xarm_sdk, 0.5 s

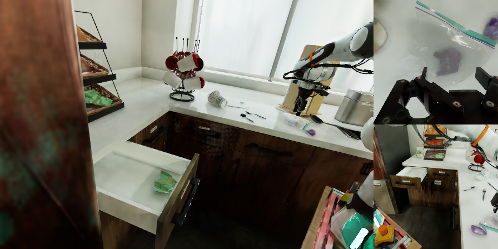R 388 -593 64, 0 0 -100, -44 90 0, 87. Camera 152 653 389, 61 -67 -42, -69 -71 12
arm.set_servo_cartesian([388.1, -592.7, 64.3, 179.7, -0.2, -153.9])
arm.set_gripper_position(834)

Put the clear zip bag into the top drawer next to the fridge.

arm.set_servo_cartesian([388.1, -589.2, 38.7, 179.7, -0.2, -154.4])
arm.set_gripper_position(752)
